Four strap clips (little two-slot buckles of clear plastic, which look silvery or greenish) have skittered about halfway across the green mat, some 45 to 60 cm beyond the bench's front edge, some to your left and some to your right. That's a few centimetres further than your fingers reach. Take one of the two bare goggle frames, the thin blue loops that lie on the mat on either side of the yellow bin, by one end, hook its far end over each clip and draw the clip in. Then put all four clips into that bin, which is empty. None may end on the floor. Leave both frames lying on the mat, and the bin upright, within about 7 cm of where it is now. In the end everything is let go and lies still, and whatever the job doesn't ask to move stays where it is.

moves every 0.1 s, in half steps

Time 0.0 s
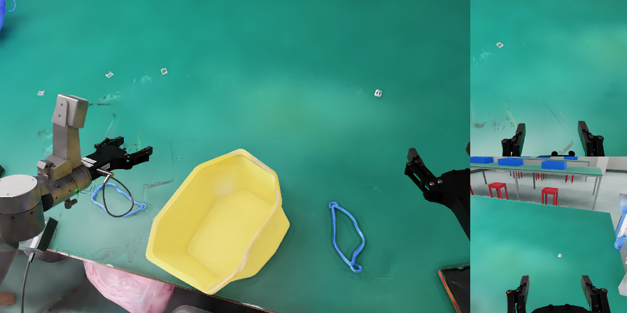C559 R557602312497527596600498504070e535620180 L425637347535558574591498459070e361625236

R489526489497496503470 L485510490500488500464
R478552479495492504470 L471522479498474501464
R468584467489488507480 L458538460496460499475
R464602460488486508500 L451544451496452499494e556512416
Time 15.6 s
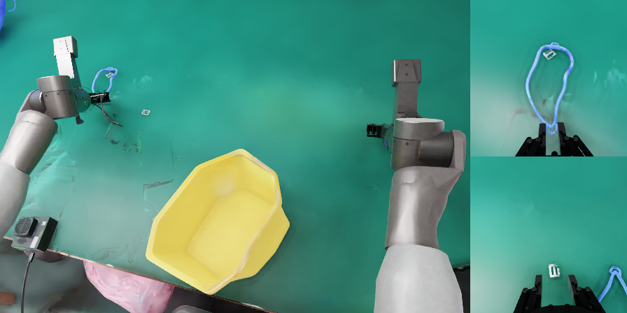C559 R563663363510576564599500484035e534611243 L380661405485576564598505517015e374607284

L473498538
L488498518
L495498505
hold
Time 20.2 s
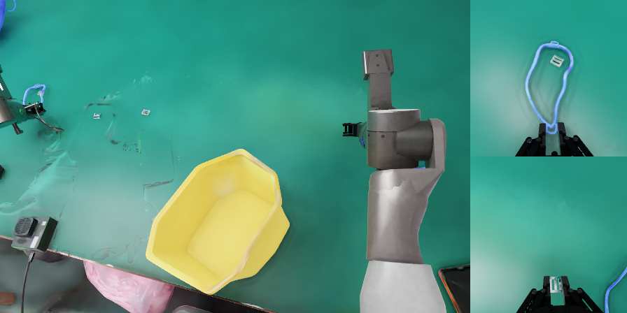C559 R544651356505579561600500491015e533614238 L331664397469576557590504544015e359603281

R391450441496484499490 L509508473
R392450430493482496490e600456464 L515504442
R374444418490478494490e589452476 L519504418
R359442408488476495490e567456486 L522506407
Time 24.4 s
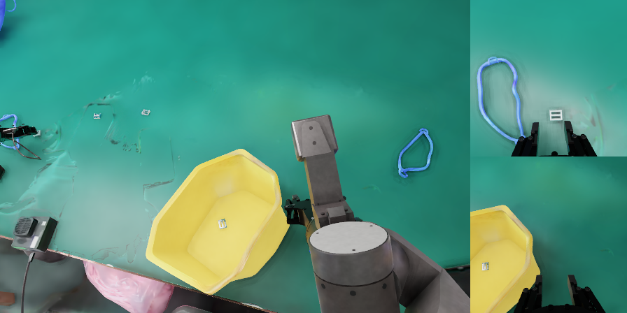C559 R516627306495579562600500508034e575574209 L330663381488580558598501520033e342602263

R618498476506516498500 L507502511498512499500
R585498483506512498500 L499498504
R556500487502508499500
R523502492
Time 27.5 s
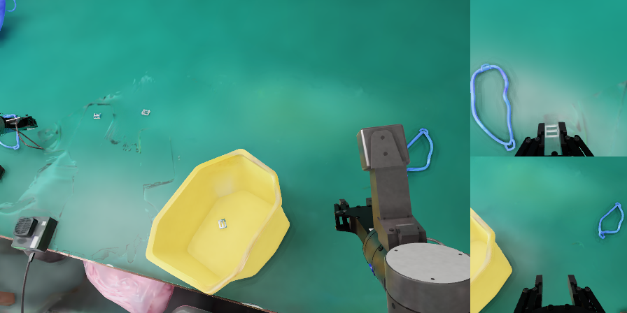C559 R531626303499577564600500501034e576566195 L334659384486581557597501523018e344602267

hold
hold
hold
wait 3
L530494488500506500490
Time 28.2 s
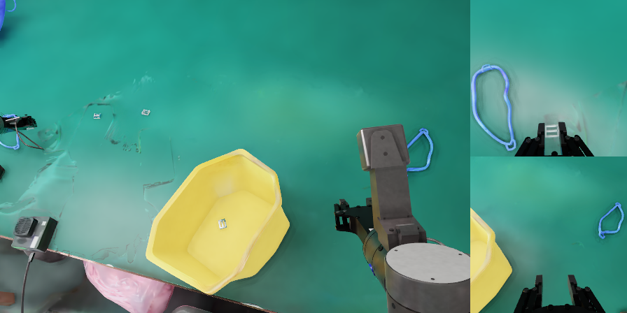C559 R531626303499577564600500501034e576566195 L334658384486581557597501523018e344601267

L559486474500512500490
L598480457500522500490
L620476447500526500490
L632474443500528500490e482500464
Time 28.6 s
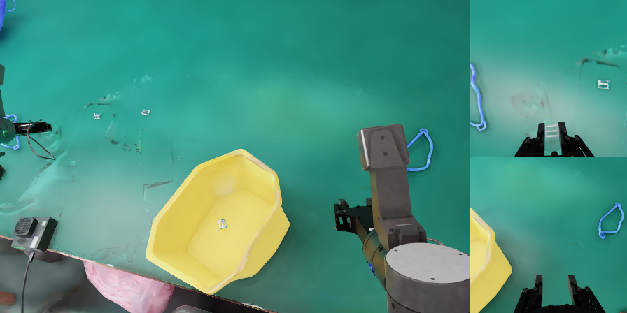C559 R531626303499577564600500501034e576566195 L351654377493581558599501511018e342604260

L632472443499528498490e479490475
L625472441501528502490
L627474441501528502490
L633474441500528500490
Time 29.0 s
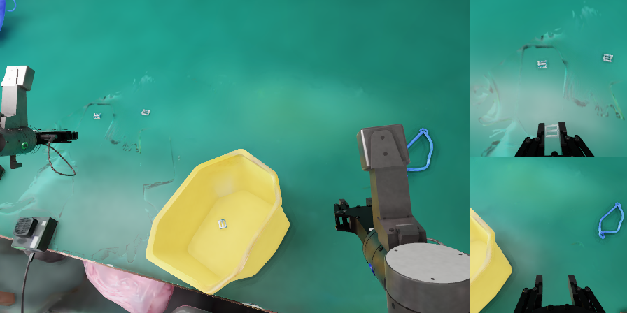C559 R531626303499577564600500501034e576566195 L379648364505581559599501490018e340604256

L634472443499526498490e497490511
L634472443499528498490e493482521
L624468445501528504490
L630468444502528499490
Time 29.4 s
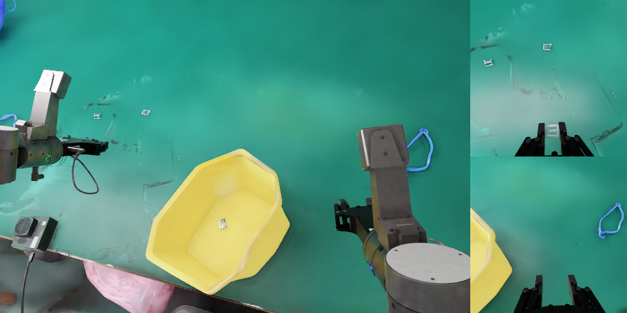C559 R531626303499577564600500501034e576566195 L401643354514582556597501475018e341604258

L636466444501528498490e526502541
L634466445501528498490e527496553
L630464446502528501490
L634466445502528499490
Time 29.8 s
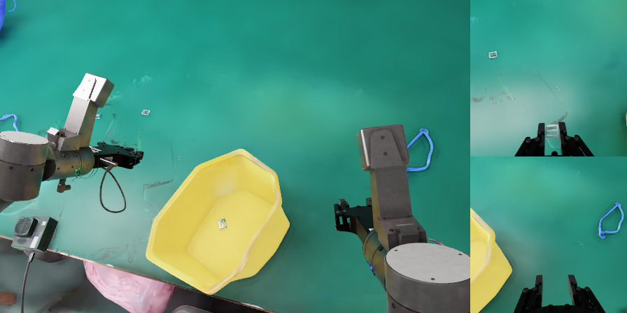C559 R531626303499577564600500501034e576566195 L426638342524582553591501458018e348606266

L638466444501530498490e559500563
L636470442501528498490e548472578
L630474446502528501490
L632480445502528501490
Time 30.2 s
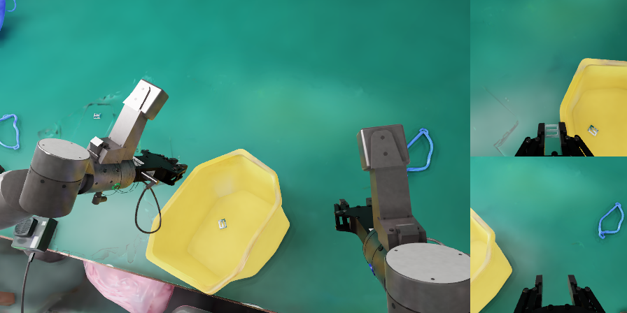C559 R531626303499577564600500501034e576566195 L453633330534581547581500441018e359603280

L632484445502528501490
L621504448502528501490
L608524454502528499490
L572574466500516500490e537510507
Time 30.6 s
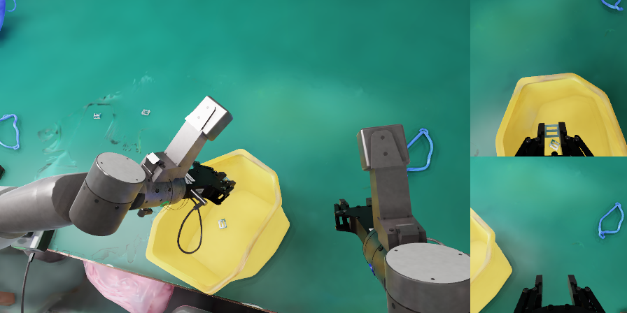C559 R531626303499577564600500501034e576566195 L479635320544580540568500426018e374601289

L540610479e516518491
L511626489
L503624489
L496596493
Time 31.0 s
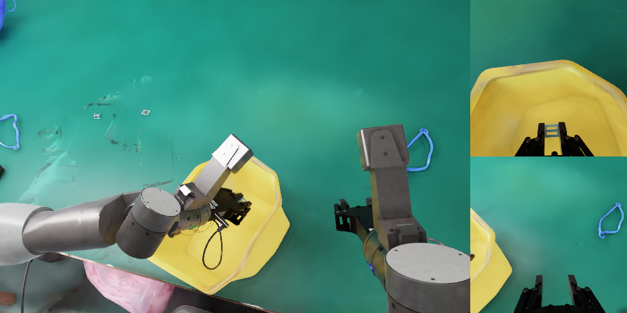C559 R531626303499577564600500501034e576566195 L482654319544580541567501426018e375605287

L496568493
L499532496498500501517
L501514496498500501517
L503502497500500500514
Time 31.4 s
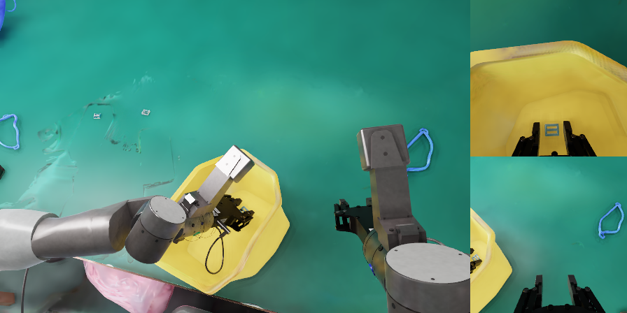C559 R531626303499577564600500501034e576566195 L482663318543581540567500426032e375606285

L503500497
hold
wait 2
L500470500
L500438500
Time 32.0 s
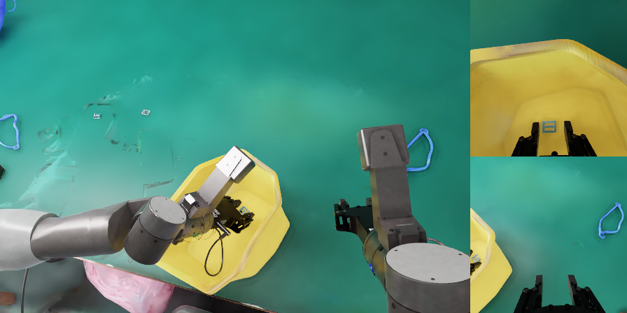C559 R531626303499577564600500501034e576566195 L482660317542582539567500426033e375606286

L504392507
L502368508e512478522
L494368522e502462531
L485380535505500495500
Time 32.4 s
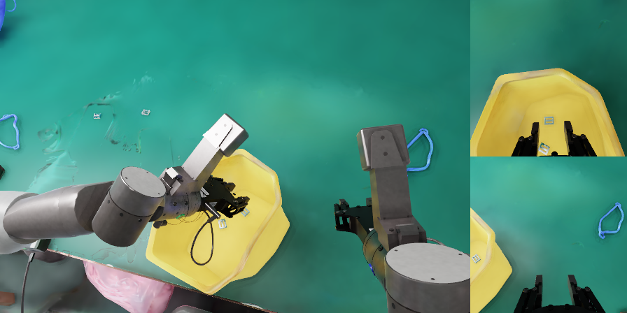C559 R531626303499577564600500501034e576566195 L480638318543582538567499426033e375601290

L452420569506490498500
L431454589504482499500e445442517
L413490600502480501500e431446506
L407504608502480501500
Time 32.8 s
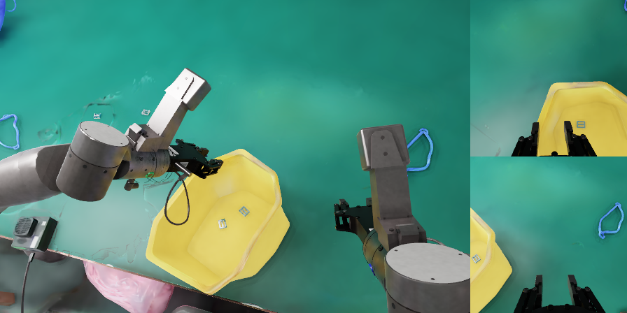C559 R531626303499577564600500501034e576566195 L467631334540581543574500433033e366591292

L404524603501480502500
L403532601502480499500
L405544592500480500500
L404550590499480502500
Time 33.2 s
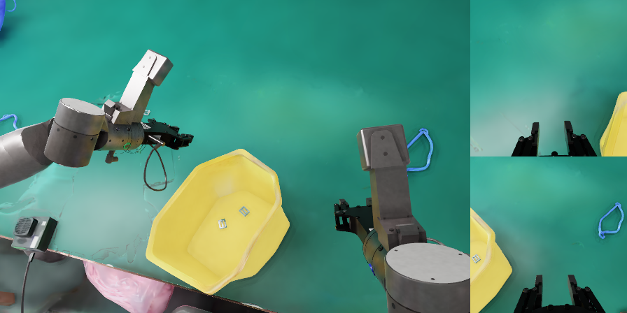C559 R531626303499577564600500501034e576566195 L449638353534581549582500443033e356589288

L406552590499480502500
L406554590500480500500
L406554590500480500500
L404556588499480502500
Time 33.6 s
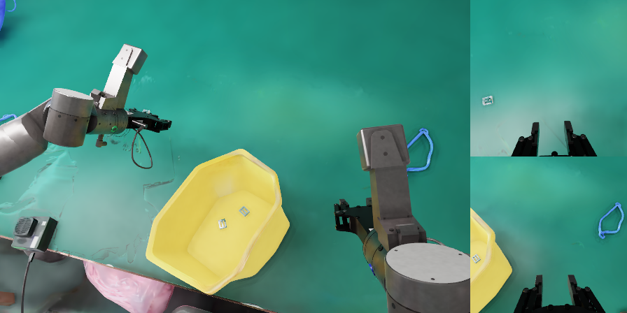C559 R531626303499577564600500501034e576566195 L432648371527581553589500453033e353589287

L405558586499480502500
L410556587500480500500
L423550575500484500500
L432544564500486500500
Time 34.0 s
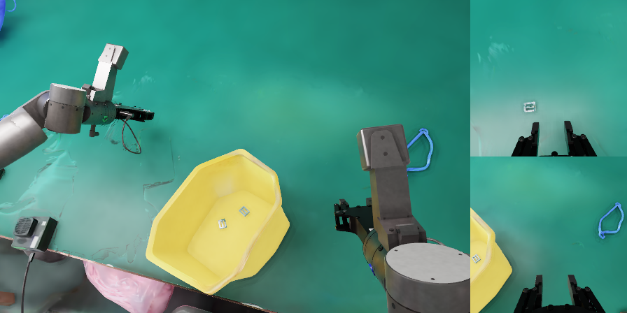C559 R531626303499577564600500501034e576566195 L417658385521581555593500463033e354589287

L454530546500490500500
L469520531500492500500
L490506515
L498500507
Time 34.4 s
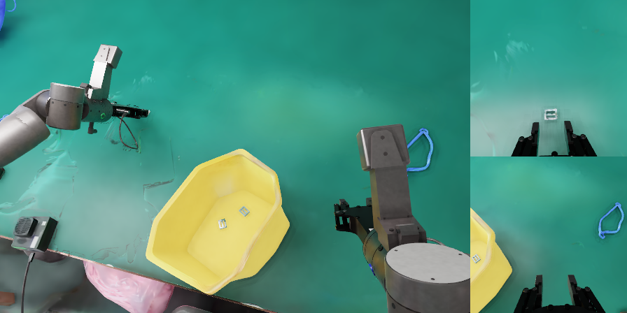C559 R531626303499577564600500501034e576566195 L410664392518581556595500468033e357590289

L501496504
L501496504
L501496504
L501496502
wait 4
L501514512
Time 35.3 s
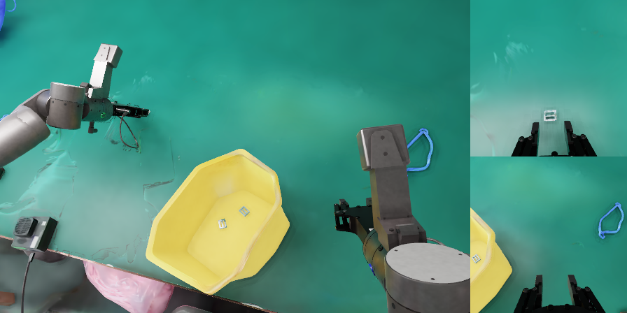C559 R531626303499577564600500501034e576566195 L410663393519581556595500468033e358590289

L504528522
L507530517
L506522513
L503516512
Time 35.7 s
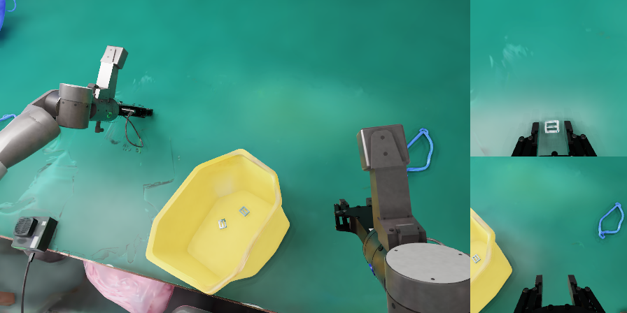C559 R531626303499577564600500501034e576566195 L411668396519581556595500468033e362591291

L503512510
L503508503501502502467
L501506498499502502467
L501504498498500501479
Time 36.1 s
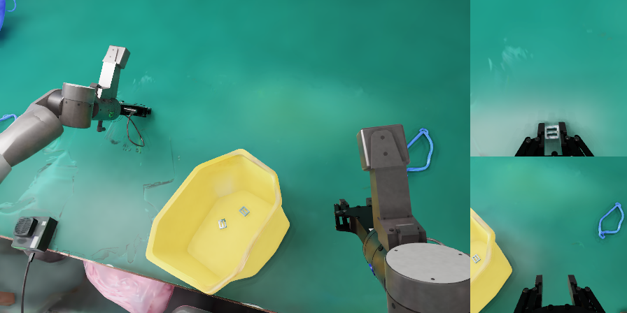C559 R531626303499577564600500501034e576566195 L411669397518581556595501468018e364591292

L501504498498500501483
L501504498500500500483
L501504498500500500483
L503486495
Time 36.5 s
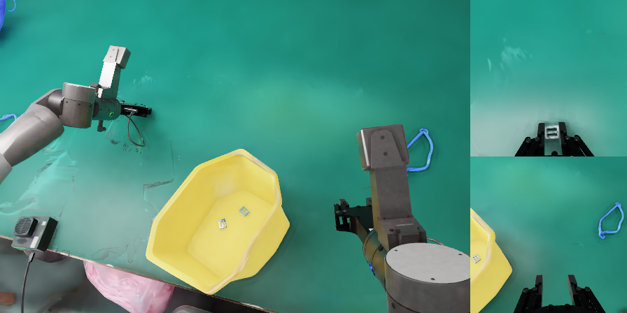C559 R531626303499577564600500501034e576566195 L412669397518581556595501468018e364591292

L500468494
L508444490
L513430486
L514452490
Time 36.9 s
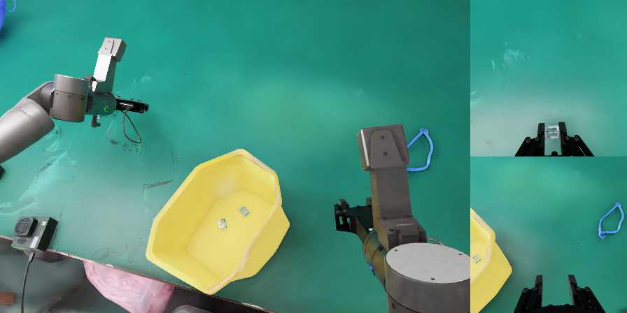C559 R531626303499577564600500501034e576566195 L413660394518581556595501468018e360589291

L506480500
hold
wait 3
L518486476500504500490
L538474450498510501490
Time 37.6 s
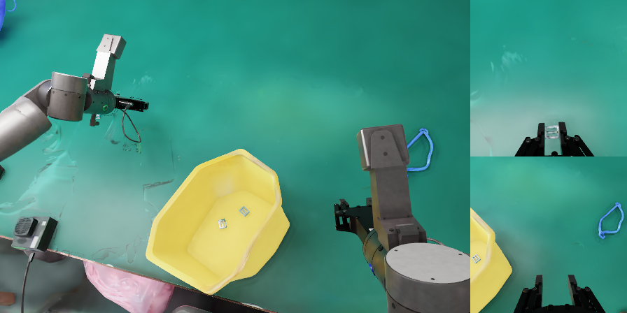C559 R531626303499577564600500501034e576566195 L416657391519581555594501466018e358588290

L567462420496516501490
L579454404496518501490
L589450395498520501490
L585450394498520501490
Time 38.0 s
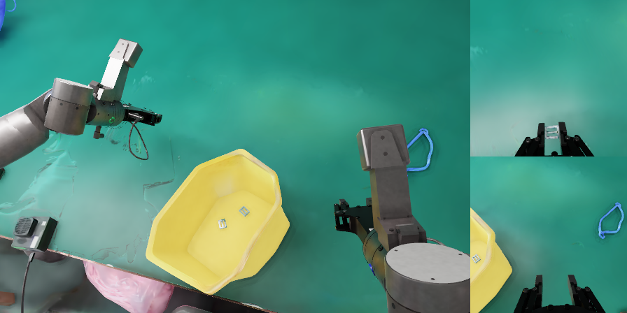C559 R531626303499577564600500501034e576566195 L431648372524583551590501456018e355588288

L585450394498522501490
L584450396498522501490
L586450396497520503490
L589448395499520502490
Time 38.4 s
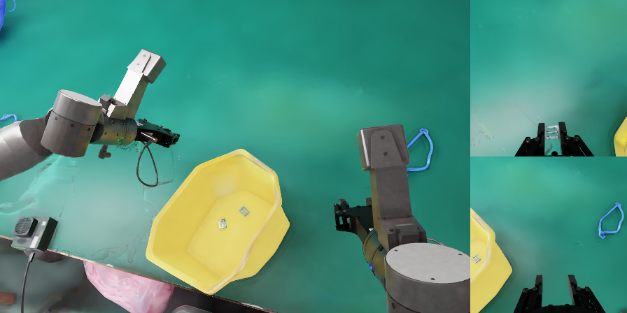C559 R531626303499577564600500501034e576566195 L447638351529585545583501444018e357589289

L593452394500522500490
L593462392498522501490
L592472390496522501490e551478536
L594478389498522501490e559472540
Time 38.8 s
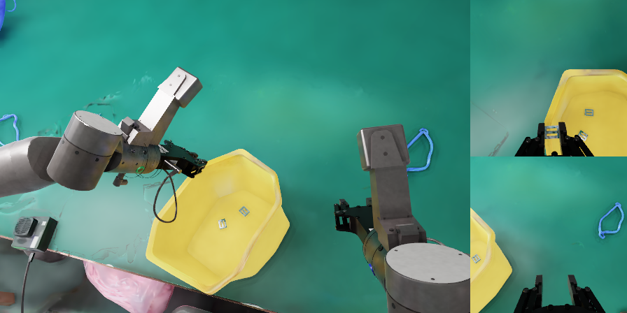C559 R531626303499577564600500501034e576566195 L465632329534586538574500433018e366588294

L581502401501520502490
L576524405499520502490
L549574435497512503490e539514506
L528610459e519524493
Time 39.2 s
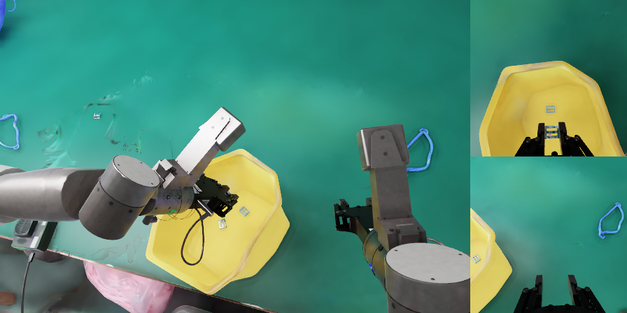C559 R531626303499577564600500501034e576566195 L478639315538586535567501426018e375589297

L504626482
L498626486
L495598491
L494572491
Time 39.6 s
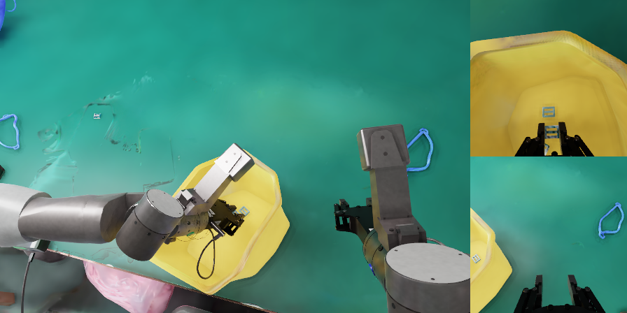C559 R531626303499577564600500501034e576566195 L478660314537586534567501426018e376595294

L500534494498500501517
L498514494498500501517
L501502496500500500514
hold
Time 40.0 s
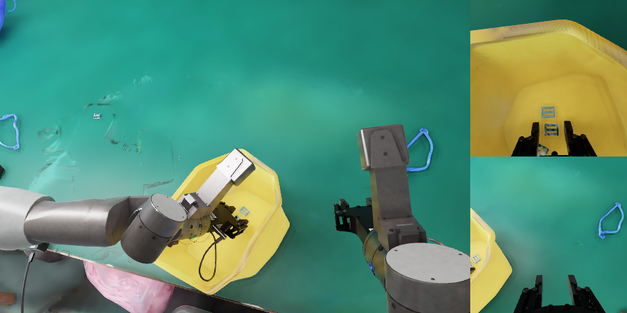C559 R531626303499577564600500501034e576566195 L478663313537587534567501426033e376597293

hold
L501502498
hold
L499470498
